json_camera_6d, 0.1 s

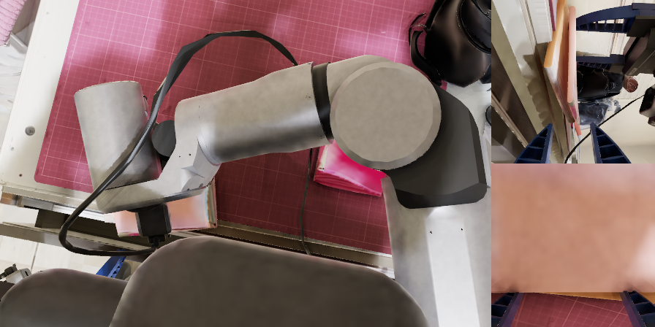R -138 -9 821, -5 4 100, -99 16 -5, 85. L -186 142 808, 60 -79 13, 3 -13 -99, 33. Camera 840, 4 -13 -99
{"right": {"position": [-0.138, -0.009, 0.821], "rotation": [0.159, 0.987, -0.035, -0.986, 0.157, -0.055], "gripper": 0.085}, "left": {"position": [-0.186, 0.142, 0.808], "rotation": [-0.800, -0.598, 0.053, 0.034, -0.133, -0.990], "gripper": 0.033}}

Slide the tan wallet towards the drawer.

{"right": {"position": [-0.138, -0.001, 0.819], "rotation": [0.203, 0.979, -0.033, -0.978, 0.201, -0.060], "gripper": 0.084}, "left": {"position": [-0.186, 0.142, 0.808], "rotation": [-0.801, -0.597, 0.051, 0.036, -0.133, -0.991], "gripper": 0.032}}
